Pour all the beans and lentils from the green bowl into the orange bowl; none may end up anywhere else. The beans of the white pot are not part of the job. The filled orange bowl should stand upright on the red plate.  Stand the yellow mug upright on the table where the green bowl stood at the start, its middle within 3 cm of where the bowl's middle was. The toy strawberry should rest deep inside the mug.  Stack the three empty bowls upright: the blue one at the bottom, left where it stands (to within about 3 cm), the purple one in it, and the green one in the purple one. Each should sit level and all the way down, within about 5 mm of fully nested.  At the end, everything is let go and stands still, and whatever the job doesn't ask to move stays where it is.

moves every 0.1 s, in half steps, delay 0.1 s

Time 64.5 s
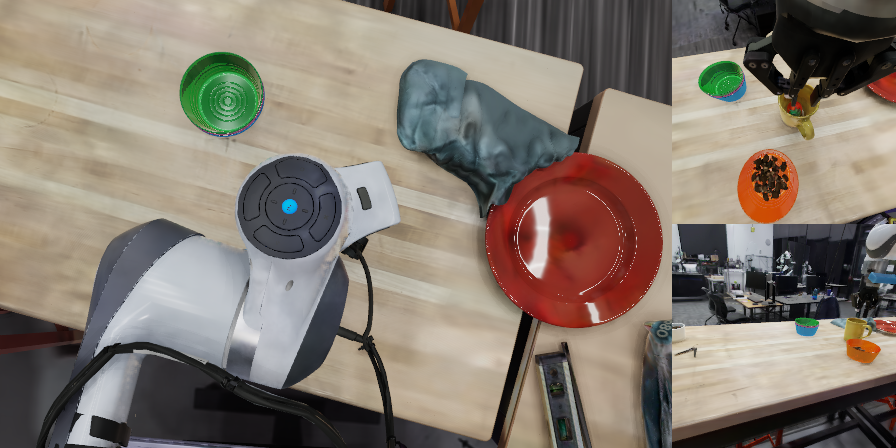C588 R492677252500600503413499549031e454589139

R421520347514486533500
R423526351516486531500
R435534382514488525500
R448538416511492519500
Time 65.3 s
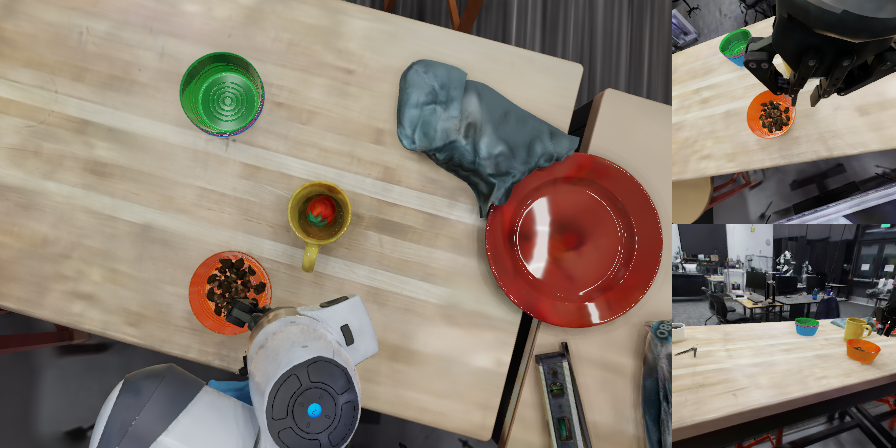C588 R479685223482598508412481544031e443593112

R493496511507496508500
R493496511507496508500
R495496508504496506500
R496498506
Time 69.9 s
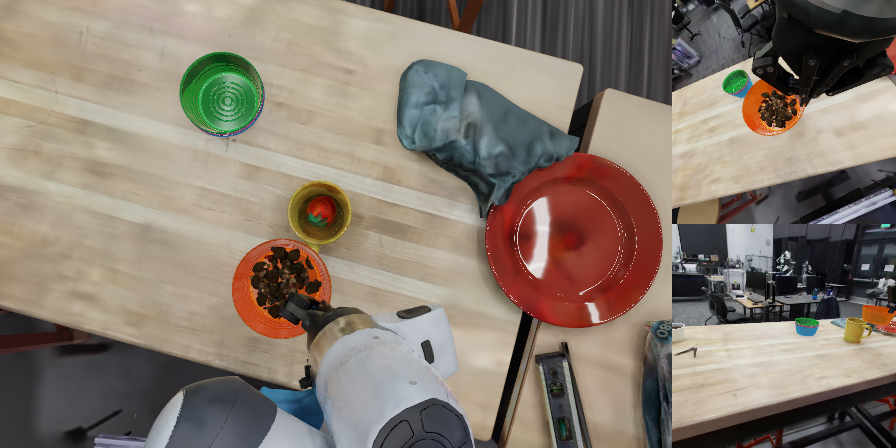C588 R498666228482597517418476551002e446592117

R690496518490508503498
R690506518490508501498
R690514518492508501498
R690520520492508501498
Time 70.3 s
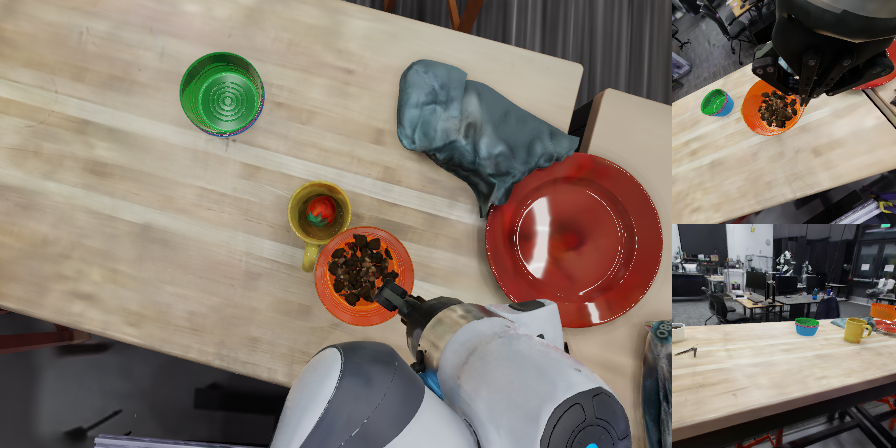C588 R522667230481597517422475558002e456589129

R694526520494508498498
R694528522494508498498
R694532526496508498498
R693534528498508498498
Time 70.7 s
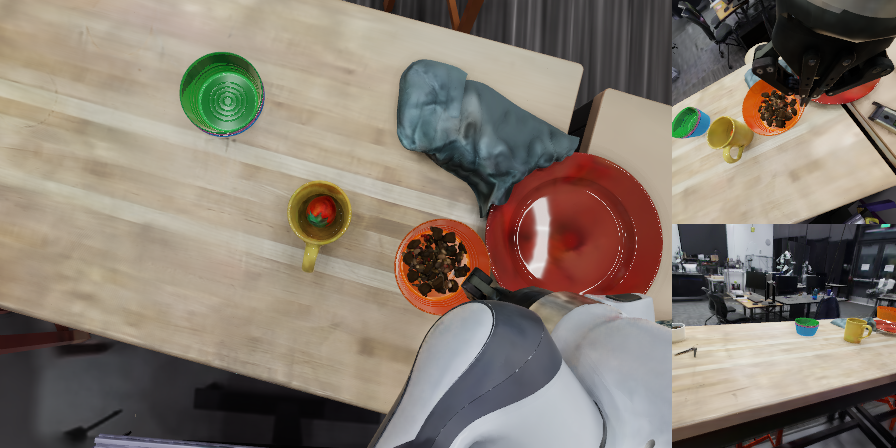C588 R545672232482597516427476563002e468590143

R693538530498508498498
R693540530498508498498
R689546530498506498498
R687550528498504498498
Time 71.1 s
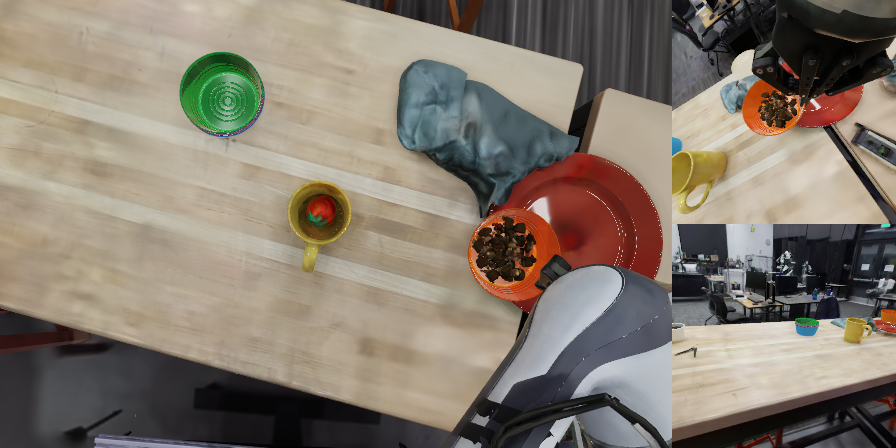C588 R570680234483597518431476568002e483596156

R664558524
R642562522
R597556515494494500498
R563546511494494500498
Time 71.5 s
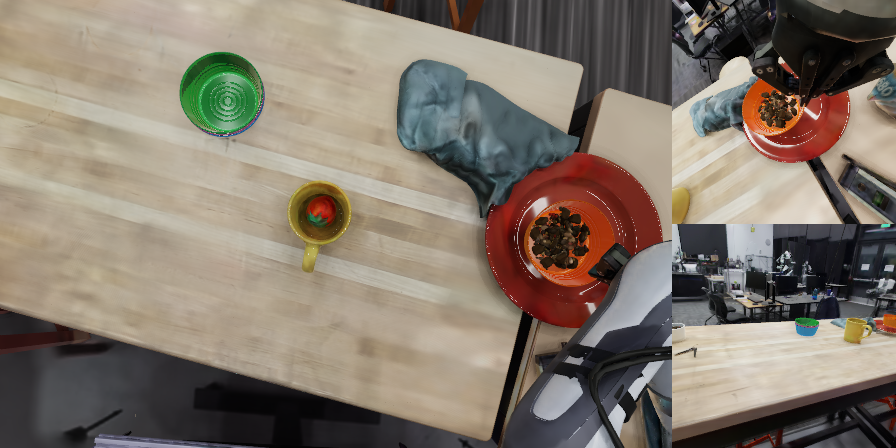C588 R591690237485597519434476571002e497606166

R537522507496494500498
R523498506496494500498
R518490501498494500498
R516488499496494500498
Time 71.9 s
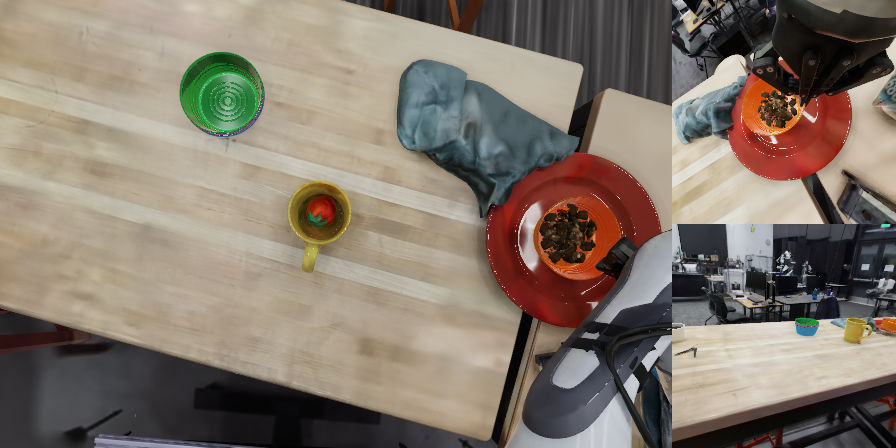C588 R595696239485597518434476571002e502611170

R514490497496494500498
R514490495496494500498
R514490497498494500498
R514490497
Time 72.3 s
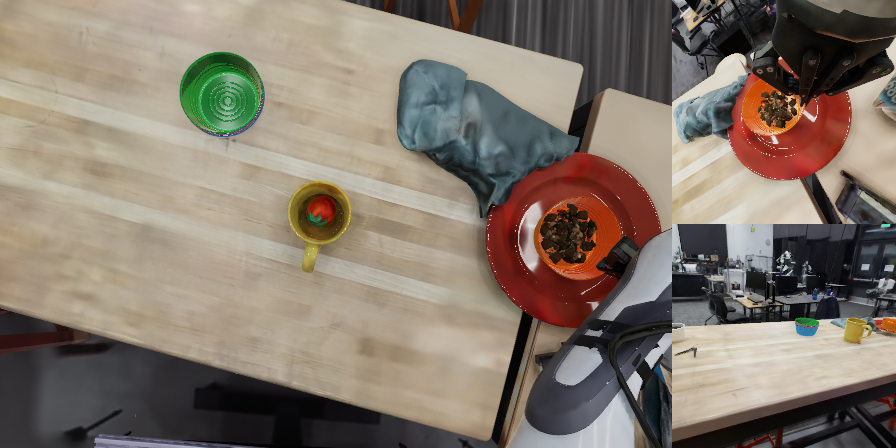C588 R596696239483597517433476570002e503612170

R508490501
R504492504
R500496504
hold
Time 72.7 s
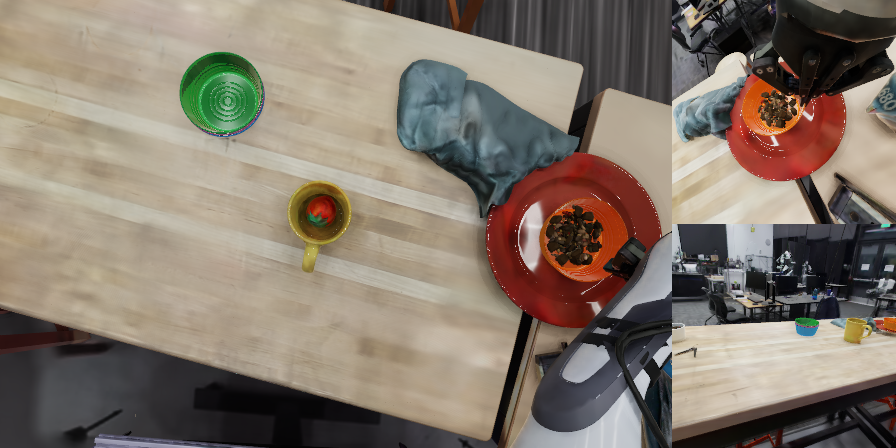C588 R597694238484597517432477569002e504614171

hold
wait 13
R498504498
R500510498
R500512500
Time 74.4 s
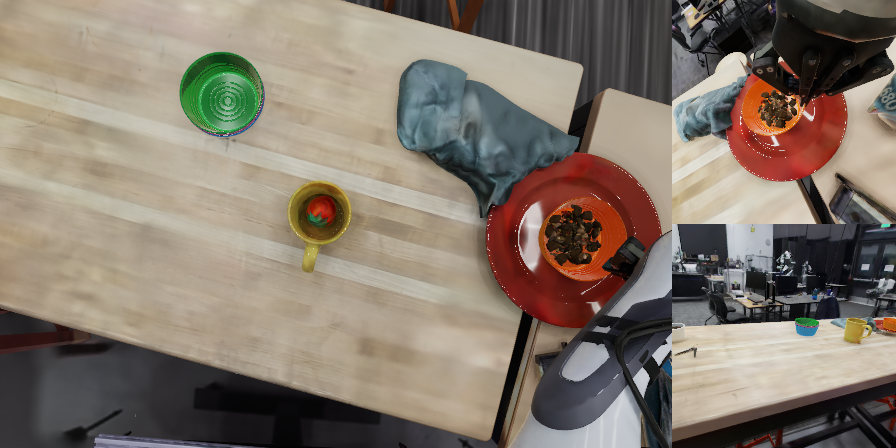C588 R597695238483597517432476569002e504614171

R502512500
R504508502500500496530
R504508502500500496530
R504508502500500496527
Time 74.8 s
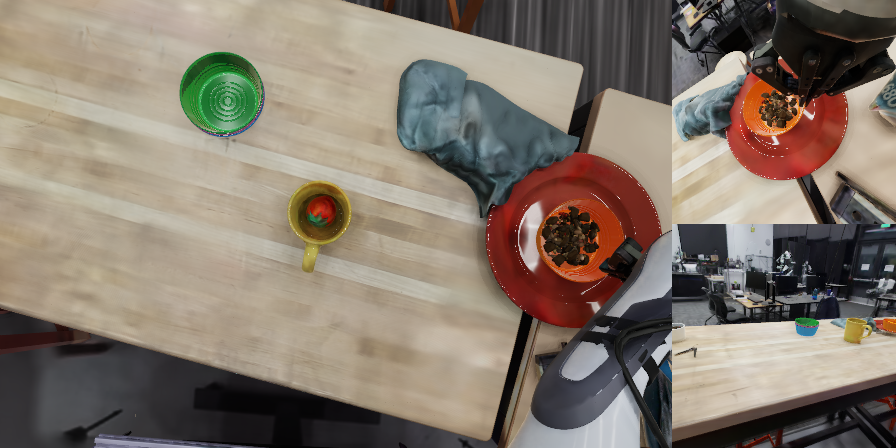C588 R596696238482597516432476569009e504614171

R506506502502500496518
R508504501502500496509
R506504502
hold
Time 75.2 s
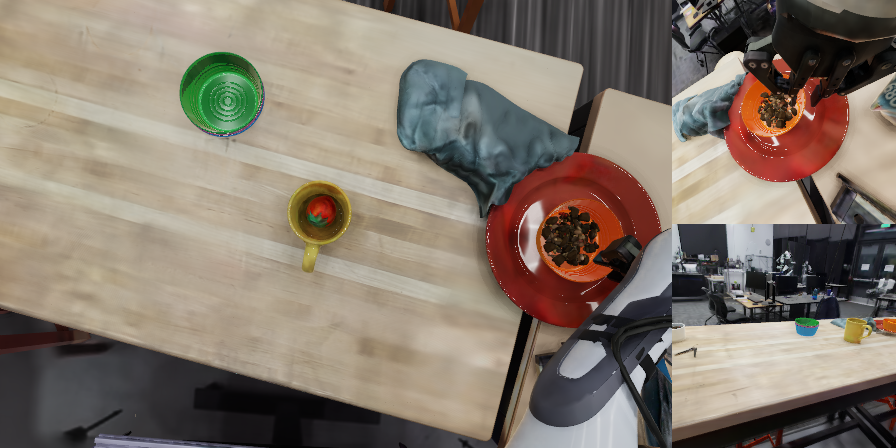C588 R597697238483597517432476569032e504614171

hold
hold
hold
hold
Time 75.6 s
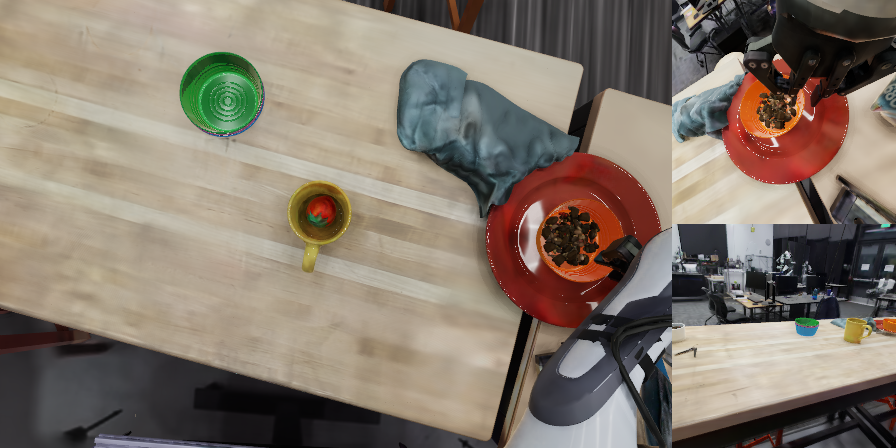C588 R597697239484597517432477569032e504614171

hold
R500478498
R502456496
R499426490
R499402484
R480396467
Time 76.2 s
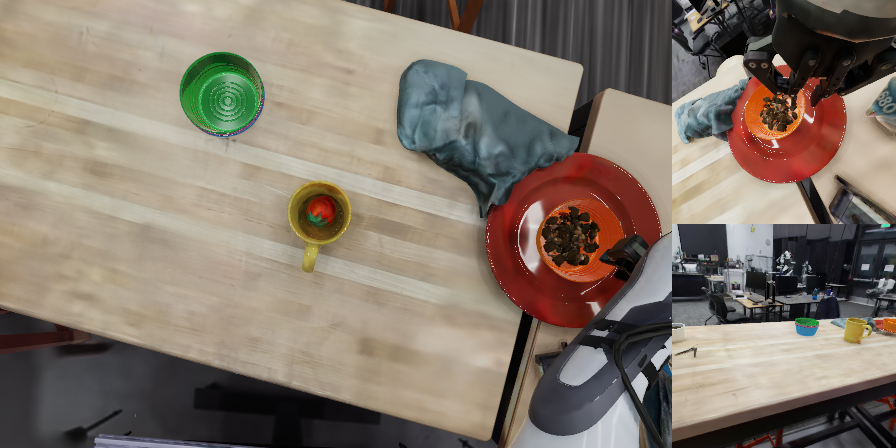C588 R597692239485597518431477569032e502612170

R462398453494502504500
R452420445492502505500
R446440444492502505500
R455468457492504505500
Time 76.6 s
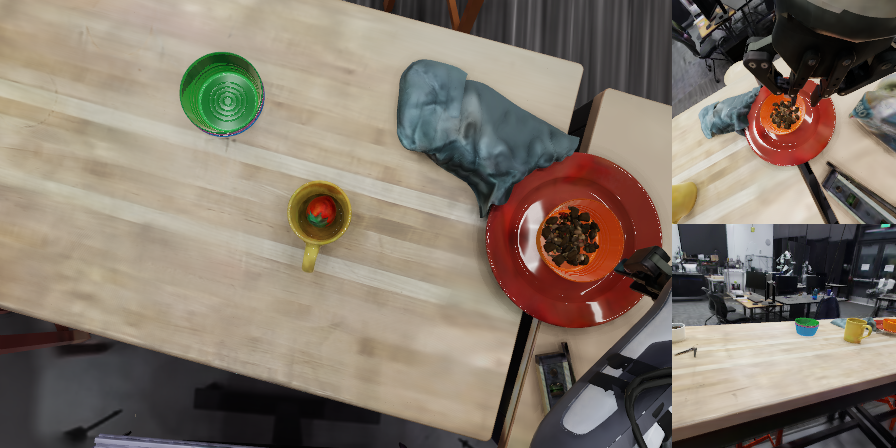C588 R594677235486597520430476567032e498607166

R468488468492504505500
R478500480492504505500
R487506485492504505500
R493506486492504503500
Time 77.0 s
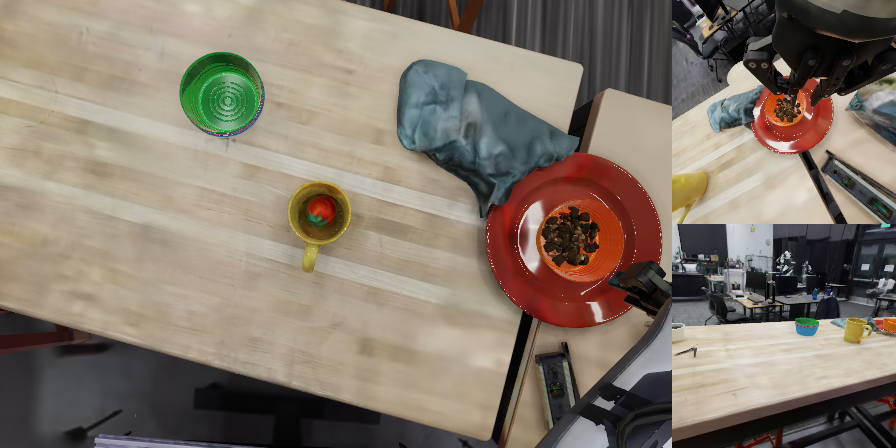C588 R590674232485597520430475567032e495603163

R495504488492504503500
R495500490492504503500
R496498494
R498496496
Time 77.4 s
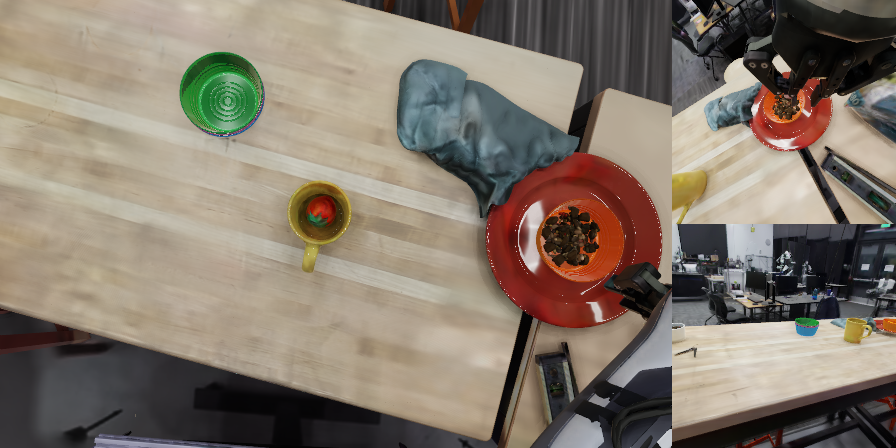C588 R589675231484597517432476569032e494603163

R502494498
R504494500
R504496502
R504498504
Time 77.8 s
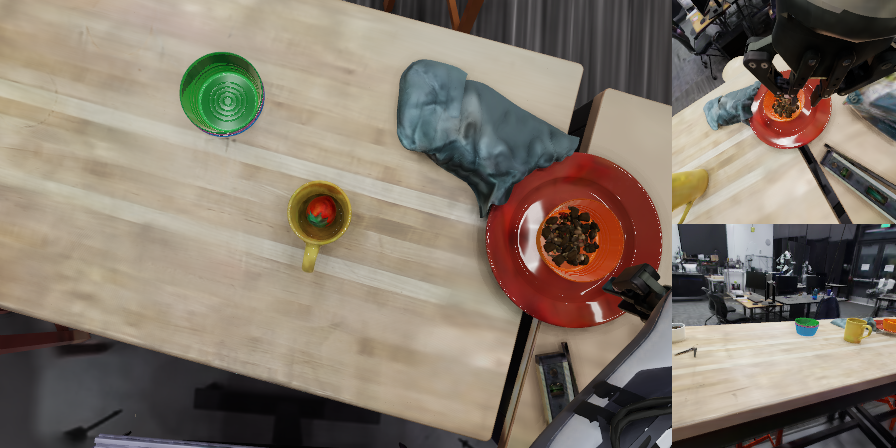C588 R589674230484597516432477570032e494603163

R504500504
R504502504
R504504502
R504506502
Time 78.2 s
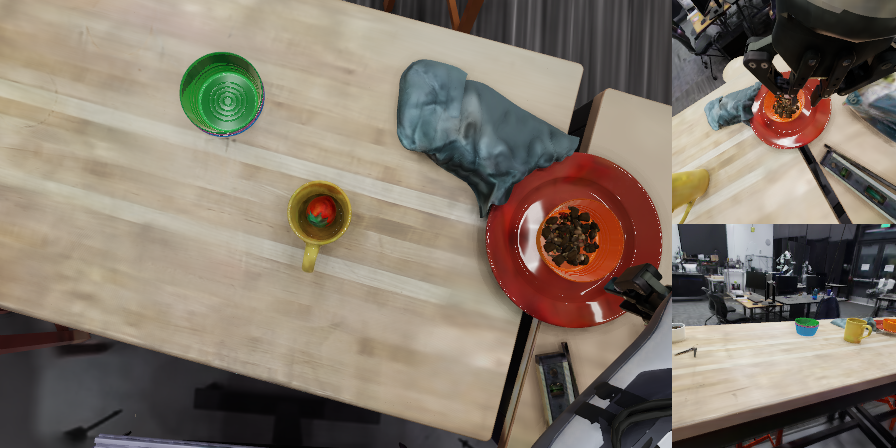C588 R589674230484597516432477570032e494603163

R504506502
R504504502
R502502502
hold
hold
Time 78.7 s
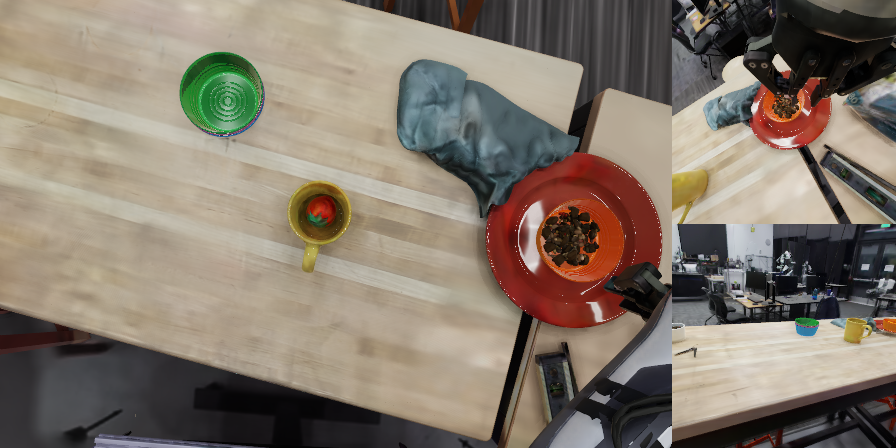C588 R589674230484597516432477570032e495604163

hold
hold
hold
hold
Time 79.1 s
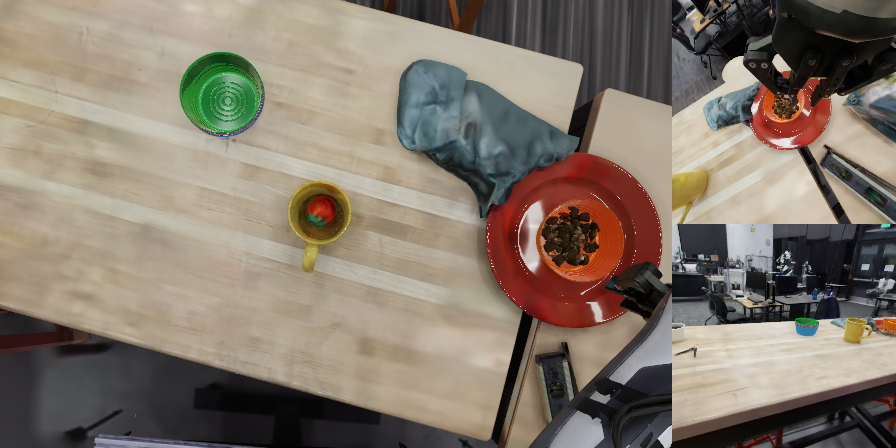C588 R589674231484597516432477570032e495604163

hold
hold
hold
hold
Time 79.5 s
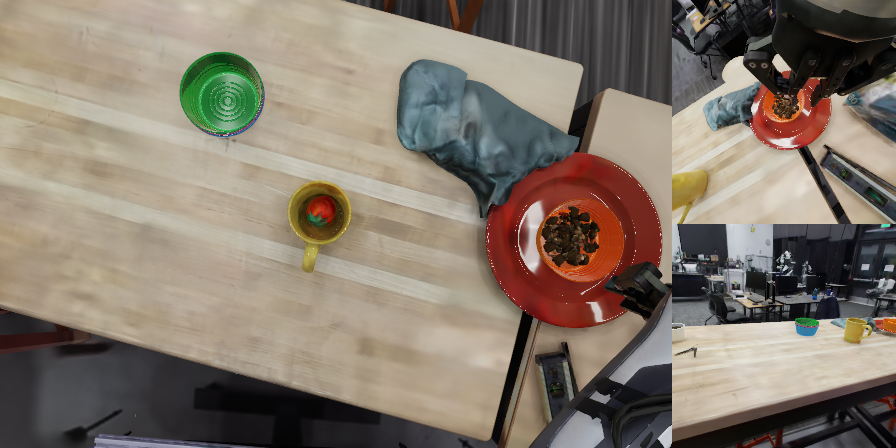C588 R589674231484597516432477570032e495604163

hold
hold
hold
hold
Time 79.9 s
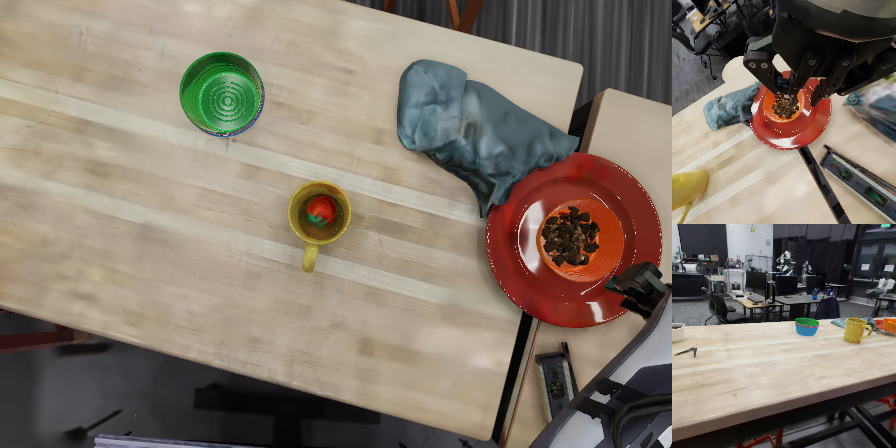C588 R589674231484597516432477570032e495604163

done
